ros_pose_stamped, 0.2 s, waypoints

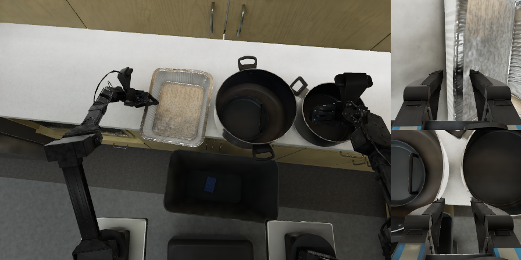R 417 -366 256, 39 0 -92, -4 -100 -1, 35. L 537 229 37, 15 -66 -73, -12 -75 65, 36. Camera 181 12 970, 25 3 -97, 1 -100 -3
right_pose: {position: {x: 0.4173, y: -0.3663, z: 0.2556}, orientation: {x: -0.979, y: 0.019, z: -0.201, w: 0.004}}
right_gripper: {position: 0.0347}
left_pose: {position: {x: 0.5367, y: 0.2292, z: 0.0372}, orientation: {x: 0.931, y: -0.029, z: 0.090, w: 0.353}}
left_gripper: {position: 0.0360}

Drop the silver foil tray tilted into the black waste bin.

right_pose: {position: {x: 0.4175, y: -0.3663, z: 0.2556}, orientation: {x: -0.979, y: 0.019, z: -0.201, w: 0.004}}
right_gripper: {position: 0.0345}
left_pose: {position: {x: 0.5364, y: 0.2280, z: 0.0373}, orientation: {x: 0.930, y: -0.027, z: 0.087, w: 0.356}}
left_gripper: {position: 0.0109}
